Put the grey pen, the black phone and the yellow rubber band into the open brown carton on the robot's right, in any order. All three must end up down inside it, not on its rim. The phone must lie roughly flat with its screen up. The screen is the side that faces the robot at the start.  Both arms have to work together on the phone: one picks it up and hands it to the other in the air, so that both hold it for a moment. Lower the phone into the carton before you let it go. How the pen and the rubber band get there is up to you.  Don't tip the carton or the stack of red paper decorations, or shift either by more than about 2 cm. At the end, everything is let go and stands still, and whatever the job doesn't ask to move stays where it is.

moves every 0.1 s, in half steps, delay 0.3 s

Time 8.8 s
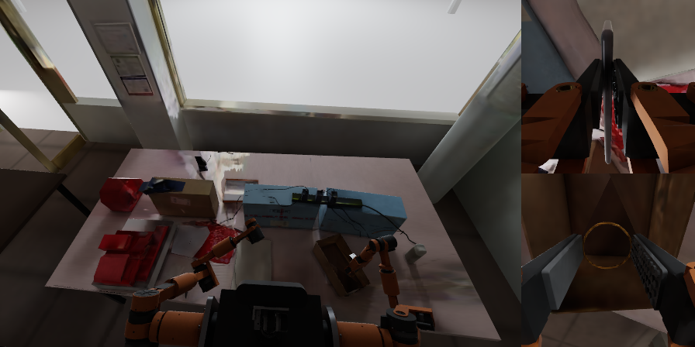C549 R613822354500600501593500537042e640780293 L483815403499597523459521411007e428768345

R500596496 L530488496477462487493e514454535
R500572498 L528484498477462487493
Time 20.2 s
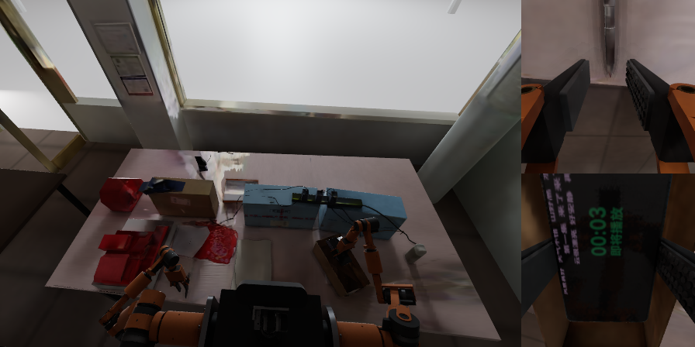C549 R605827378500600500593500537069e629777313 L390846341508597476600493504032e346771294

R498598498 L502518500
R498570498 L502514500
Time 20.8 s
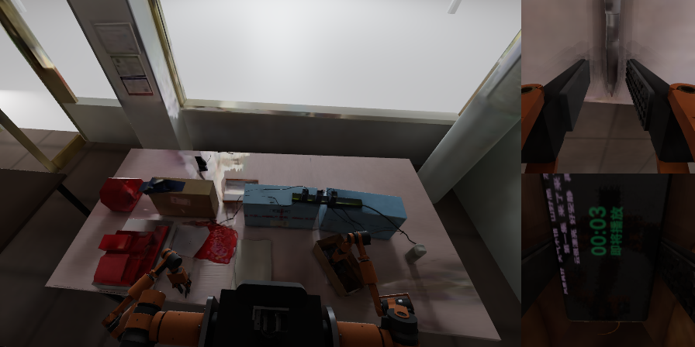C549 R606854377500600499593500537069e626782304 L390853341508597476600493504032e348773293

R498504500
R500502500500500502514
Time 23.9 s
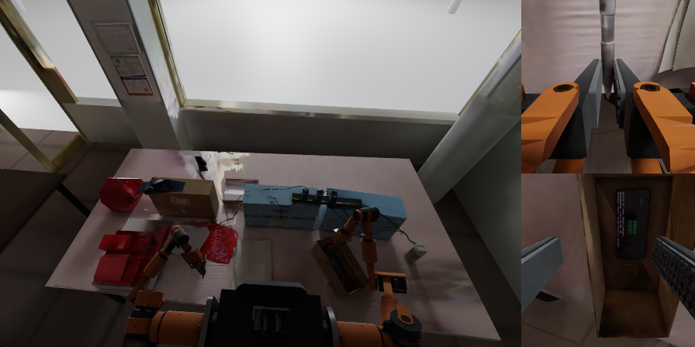C549 R589802381487599499595513529067e619770328 L423823359526593475596473501009e366776320

R401482520497514520495 L618474532499502486492e591508544
R399482519497514522492 L620476534501502486492e593504540
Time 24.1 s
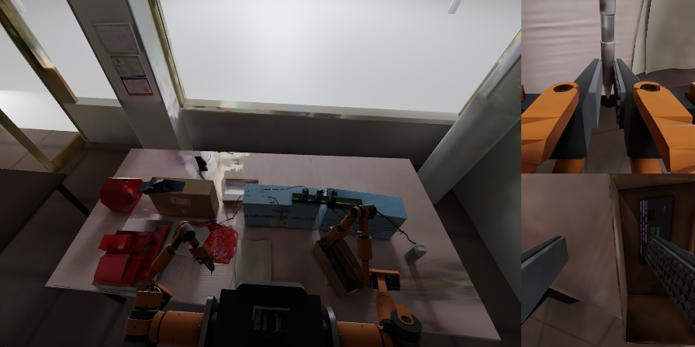C549 R579799383479598498595521523063e612770330 L435820363530592474595469500009e373777325

R401482518495514522495 L622476532501502486492
R401482520495514520493 L620476532501504486492
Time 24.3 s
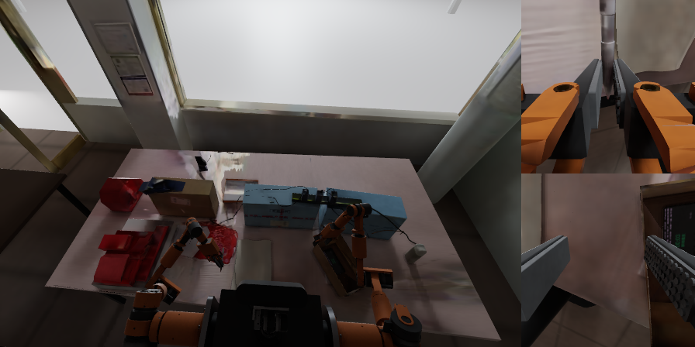C549 R568797385472596499594528518059e606770332 L448818366535590474593464500009e382777330

R401482520497514520500 L618474532501504488492
R399486519497514522493 L620474532499502488492
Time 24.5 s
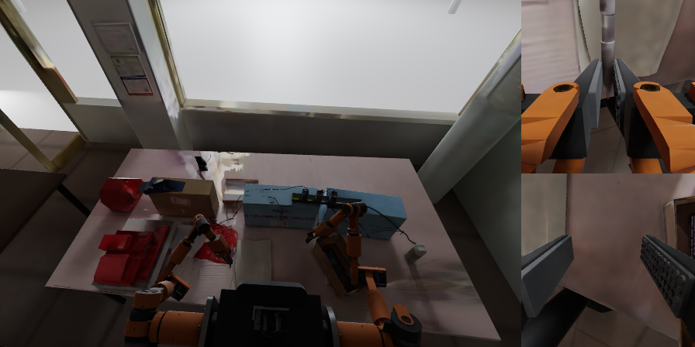C549 R558795387464593499592536512054e600770333 L460816369539588473591459499009e391777334

R401490518497516522495 L620474532499502486492
R411502516495514520493 L620474532501502486492
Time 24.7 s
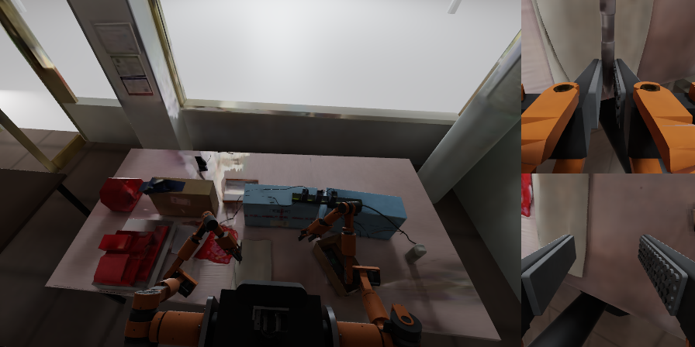C549 R547793390457590501590543507051e594770333 L473813373543586473589455498009e399776338

R421514513495512518500 L620474532501502486492e582470527
R436522508499508510500 L608478527499502488492
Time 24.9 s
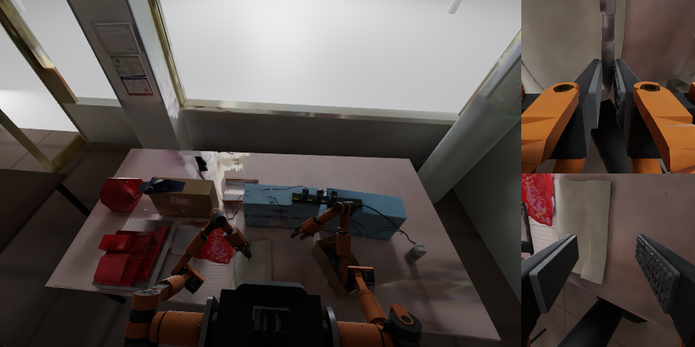C549 R537792392450586503586550501047e588770332 L485811376547584472587451498009e408773342

R446528505 L596480524499502490492
R454534505 L563486518502502494492
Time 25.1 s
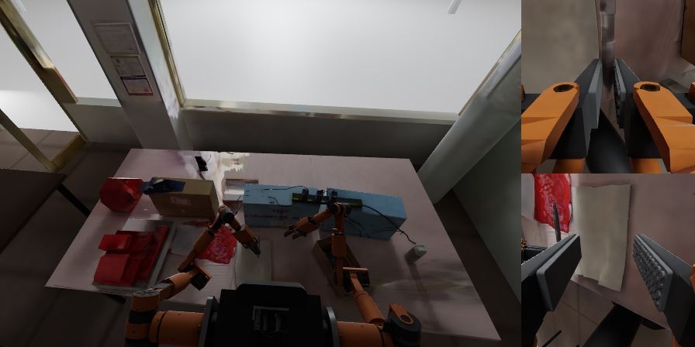C549 R529793394444583504583556497043e584771330 L498809380550582472585447497009e416771345

R456540503 L541488511e507478522
R462544502498500500495 L518494505e487484519
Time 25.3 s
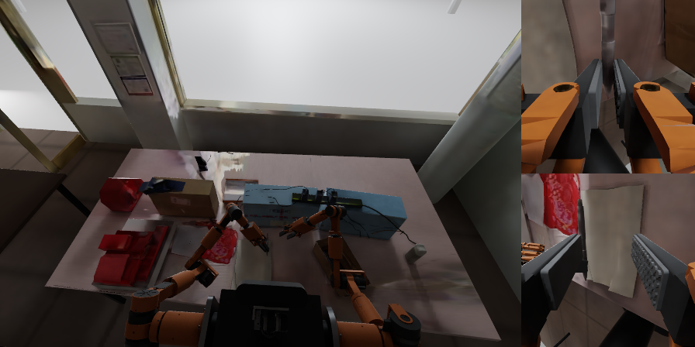C549 R525795394443582505582557496043e581772329 L506807381553580471583444497009e421768346

R466544500498500500495 L504498504
R476532500500500500495
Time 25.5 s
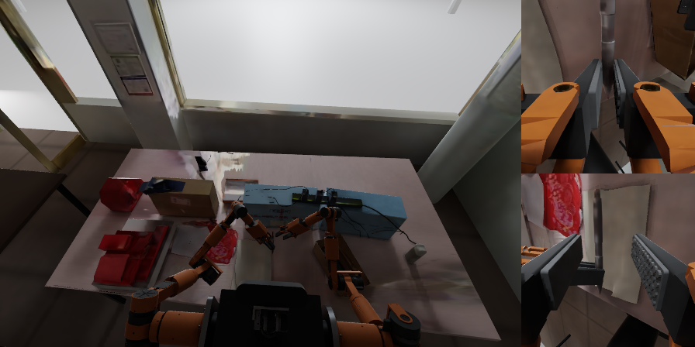C549 R520799395443582505582557495043e579773328 L512805383554579471582442496009e424766348

R486520499
R494508500500500500463 Le484496507
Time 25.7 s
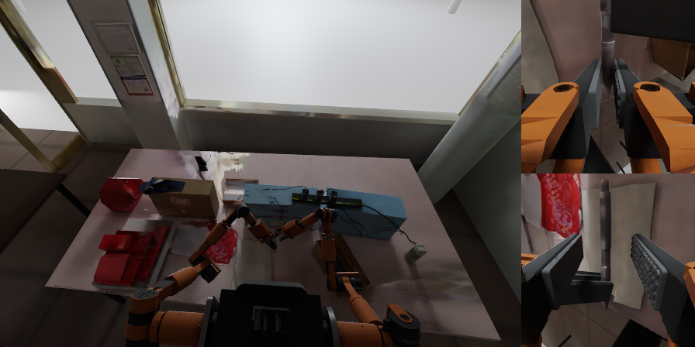C549 R515805396443582504582557495038e577774326 L514805383554579472582442495009e424764350

R498502500500500500463 Le484496507
R500500500500500500475
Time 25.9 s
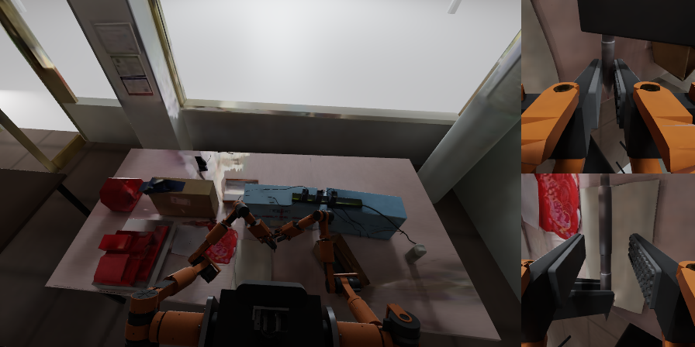C549 R514807396443582505582557495038e576775325 L514805383554579472582442495009e423764350

R500500500500500500492
R500500500500500500492
